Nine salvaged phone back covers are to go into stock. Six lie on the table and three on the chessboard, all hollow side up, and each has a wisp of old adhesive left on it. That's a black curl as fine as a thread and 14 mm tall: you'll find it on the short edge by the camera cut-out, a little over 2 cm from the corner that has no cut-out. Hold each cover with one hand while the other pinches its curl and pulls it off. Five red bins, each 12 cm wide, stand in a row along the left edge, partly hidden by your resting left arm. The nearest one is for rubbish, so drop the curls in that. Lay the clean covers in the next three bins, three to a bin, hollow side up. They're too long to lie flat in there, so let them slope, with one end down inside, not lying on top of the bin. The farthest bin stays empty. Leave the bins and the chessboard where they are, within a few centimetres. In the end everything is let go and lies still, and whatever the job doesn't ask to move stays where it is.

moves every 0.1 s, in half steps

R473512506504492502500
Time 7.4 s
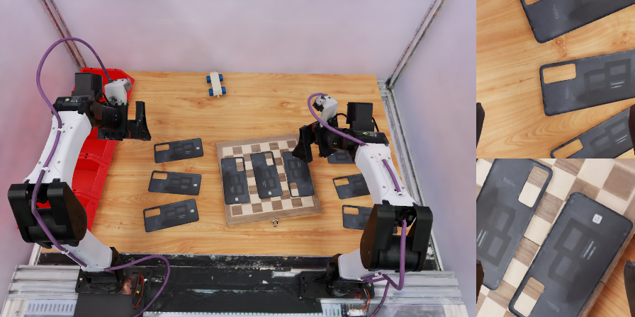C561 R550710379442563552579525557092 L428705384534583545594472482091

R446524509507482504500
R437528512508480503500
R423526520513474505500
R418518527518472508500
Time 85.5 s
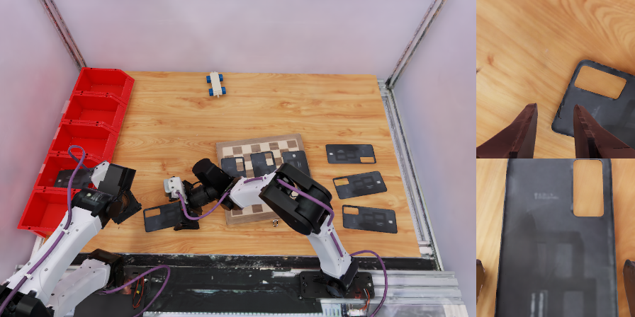C561 R450744338412541478476501597092 L426731336484587546584487553023

R543590482483506470500 L519522488515532510500
R542590483483506470477 L511522495514526509500
R543590482483508470477 L508520500514520509500
R543590482483506470483 L509526497514522509500
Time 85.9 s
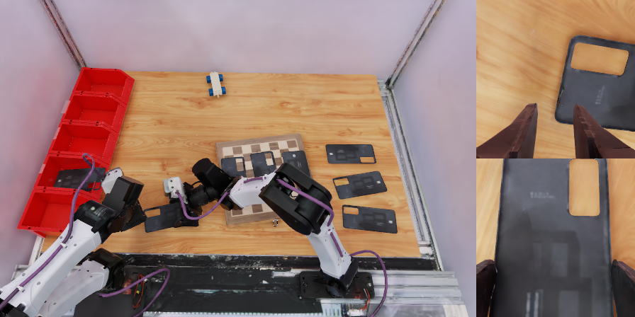C561 R450744339412542479477500597076 L429735333490585551592488538023

R543590479481506471494 L510520499514520506500
R543588479481506471494 L503514506513512505500
R542588480481506471494 L501514507513510505500
R543588479481506471504 L503516506511510506500
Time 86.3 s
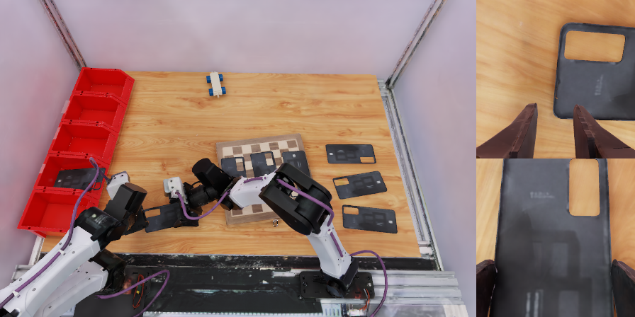C561 R450744339412542479477500597076 L431736331494584554595488530023

R543588479481506471500 L504518504511512506500
R542588480483506473500 L505516506513512505500
R542588480481506471500 L501514507511508503500
R542588480481506471500 L498510510511504503500
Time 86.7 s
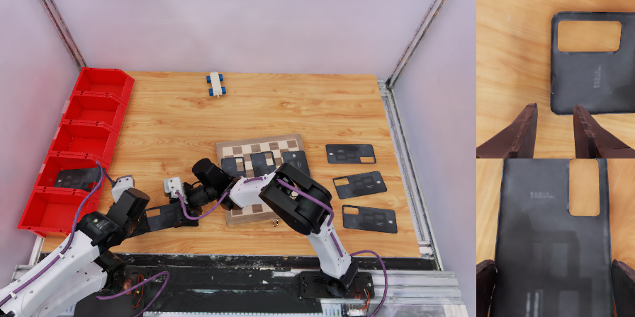C561 R450744339412541479477500597076 L432738330497583555597488523023

R543588479481506471500 L495506513510500505500
R542588480481506471500 L495506513508500503500
R542588480483506473500 L495506513508498503500
R542588480481506471500 L495504513510498502500
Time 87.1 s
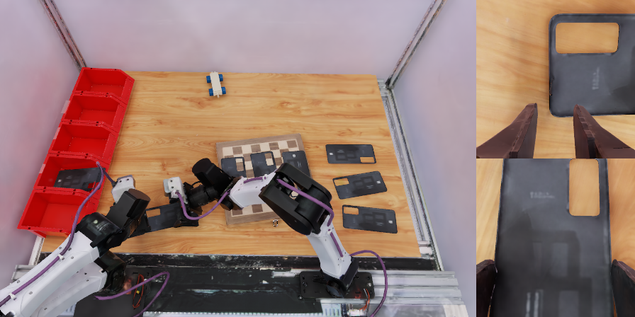C561 R450744339412541479477500597076 L432738330497582557597488523023

R542588480481506471500 L495506510507498502500
R543588479481506471500 L497502508
R542588480481506471500 L500500506
R542588480481506471500
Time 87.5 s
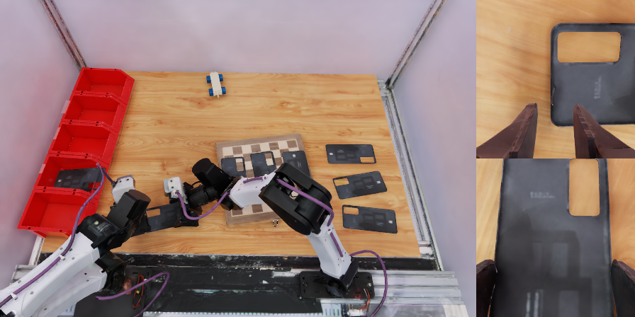C561 R450744339412541479477500597076 L432739332496581559597488523023

R542588480481506471500
R542588480483506473500
R542586480483506473500
R542588480483506473500 L499510499494500503500
R543588479481506471500 L499516499491502505500
R543588479481506471500 L501520499490502507500
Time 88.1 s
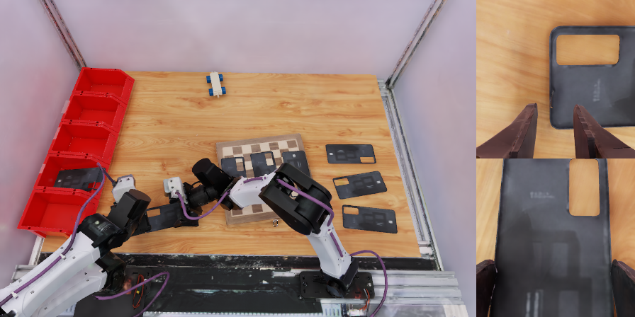C561 R450744339412541479477500597076 L432739332495581559597490522023

R543588479481506471500 L501522499487502507500
R543588479481506471500 L501522499487502507500
R543588479481506471500 L503518500490500504500
R543588479481506471500 L504512502494502503500
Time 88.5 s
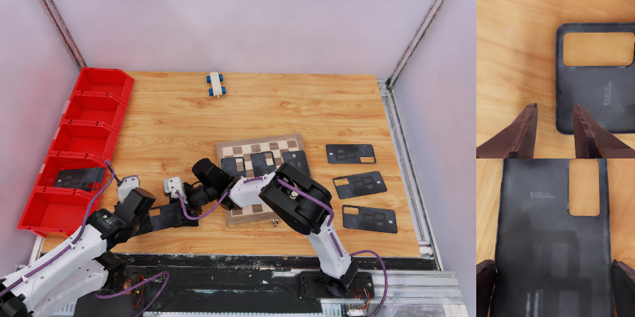C561 R450744339412541479477500597076 L432743331492584553597496522023

R543588479481506471500 L506508503496500501500
R543588479481506471500 L504506502
R543588479481506471500 L503504500
R543588479481506471500
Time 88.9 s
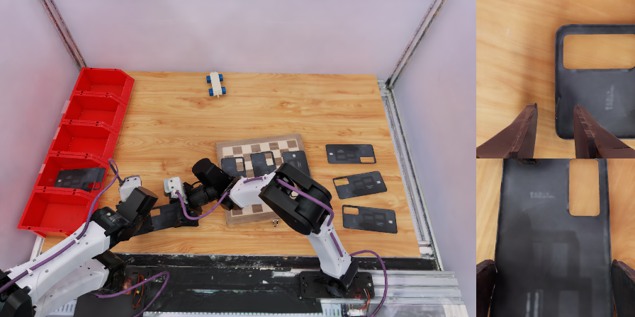C561 R450744339412541479477500597076 L432744332491585552598497522023

R543588479481506471500
R543588479481506471500
R543588479481506471500
R543588479481506471500
R543588479481506471500
R543588479481506471500 L501500499499500499477
R543588479481506471500 L501500499499500499477
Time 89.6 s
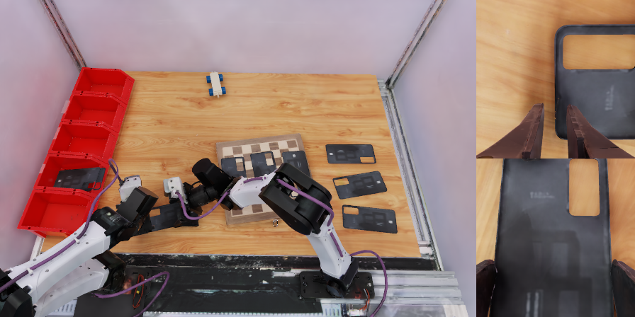C561 R450744339412541479477500597076 L432744332491585552598497522008

R543588479481506471500 L501500499499500499485
R543588479481506471500
R543588479481506471500
R543588479481506471500
R542588480481506471500 L505494506501500499500
R542588480481506471500 L508488512504500496500
R542588480481506471500 L509480516510500493500
R542588480481506471500 L511470520516498491500
R542588480481506471500 L502460514522494485500
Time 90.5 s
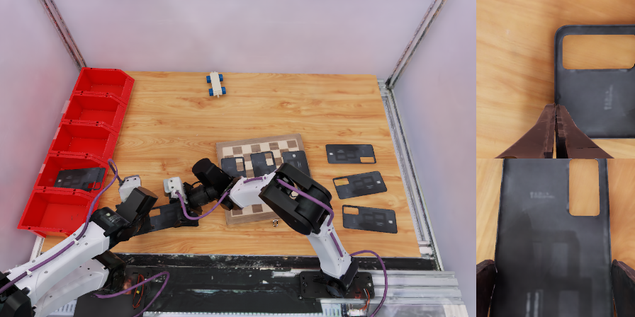C561 R450744339412541479477500597076 L432743332491584553597496522001

R542588480483506473500 L493450510527490483500
R542586480483506473500 L483448505529486481499
R542586480483506473500 L473458492522484485500
R543588479481506471500 L472484485507488496500
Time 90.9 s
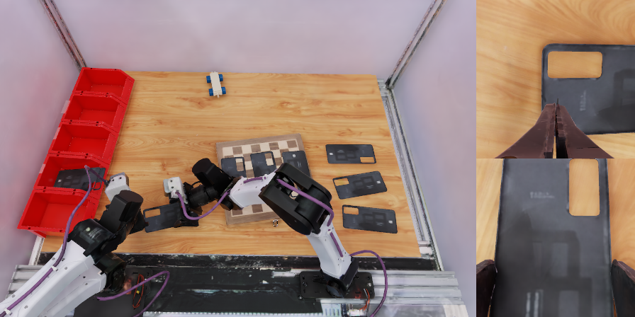C561 R450744339412541478476500597076 L431734334499574567595480524001

R543588479481506471500 L479502484499492501499
R543588479481506471500 L486508488496496504500
R543588479481506471500 L490506493497496503500
R543588479481506471500 L492504497
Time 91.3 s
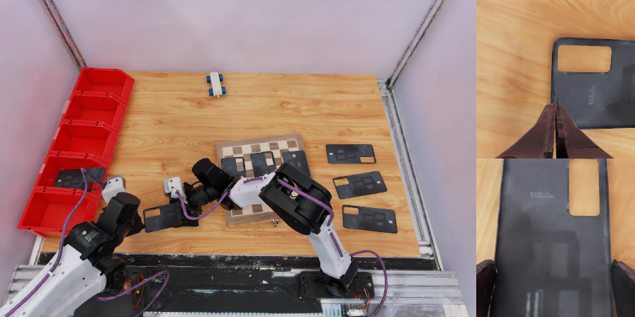C561 R450744339412541478477500597076 L430734333498575566595480526001

R543588479481506471500 L492504497
R543588479481506471500 L493502498
R543588479481506471500 L494502500
R543588479481506471500 L497502500
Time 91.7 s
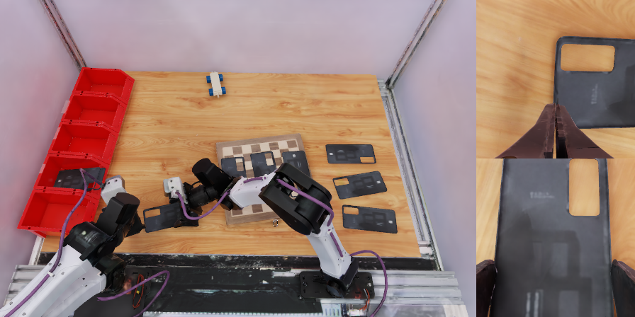C561 R450744339412541478477500597076 L430734332497575566594481527001

R543588479481506471500 L497502500
R543588479481506471500
R543588479481506471500
R543588479481506471500
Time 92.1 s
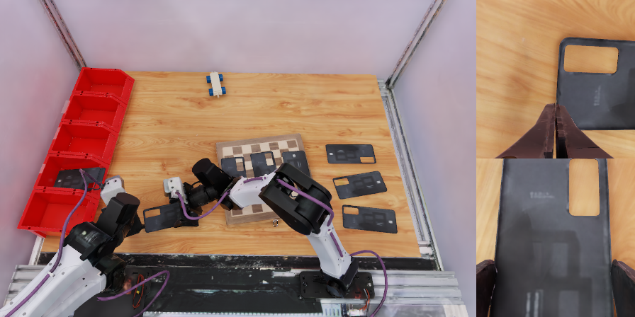C561 R450744339412541478477500597076 L429735332496575566594481528001

R543588479481506471500
R543588479481506471500
R530560485487504480500 L487486501499504501500
R517534492493502490500 L477474502497506503500
R511526495495502491500 L476468501494508503500
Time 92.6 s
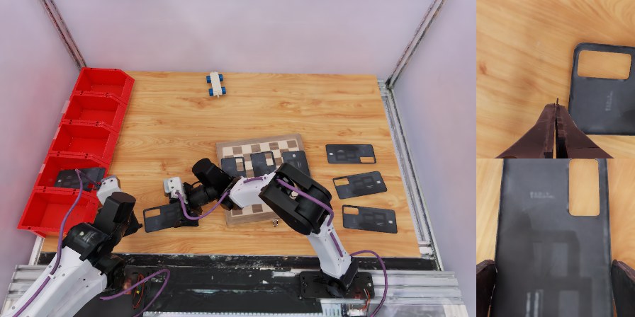C561 R450744339412541478477500597076 L425734332492576565593483531001

R507516496496502496514 L474446502494520503500
R504508499499500499500 L472428505494528503500
R500500500500500500500 L464420506493532504500
R497492503503500503496 L459428506491538505500
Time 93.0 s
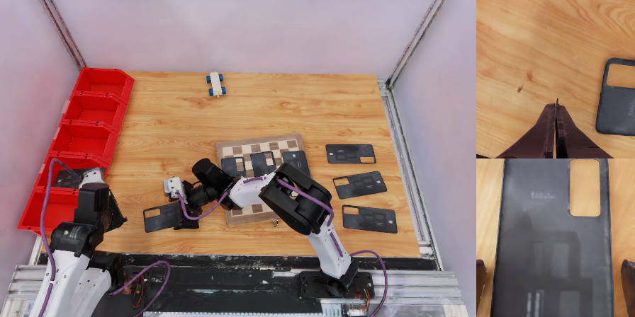C561 R450744338412541478476500597088 L416726333488577563593487534001

R493486504503500506495 L457440504487546507500
R491480505504500507500 L457450504487548504500
R487470507505498511507 L452458507490550504500
R481460509508498514508 L449464512496554504500
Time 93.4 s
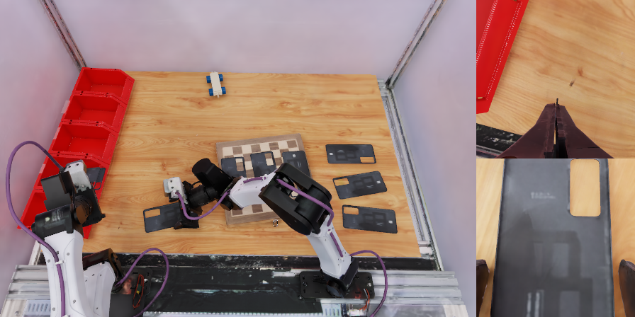C561 R450744338412541478476500597088 L404721332490583554596493528001

R480452511511496517506 L447470517498552504500
R480434511512496522500 L440474521501550504500
R481416509513496523500 L435476525504550504500
R483402508515496525500 L433478527505546506500
